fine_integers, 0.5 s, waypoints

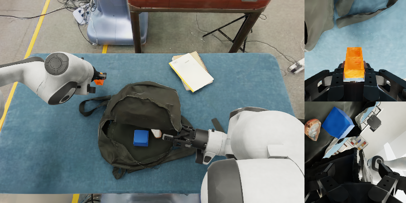R 398 -68 141, 25 97 -8, -65 23 72, 85. L 660 245 113, 41 -6 -91, 10 100 -2, 29. Camera 216 -19 861, 39 1 -92, 1 -100 -1
39780,-6843,14115,-4857,18604,15498,8495,66040,24509,11320,1236,27138,-598,2871

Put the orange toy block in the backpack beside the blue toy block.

39775,-6840,14111,-4858,18608,15497,8500,46981,29704,14743,2446,29408,-262,7
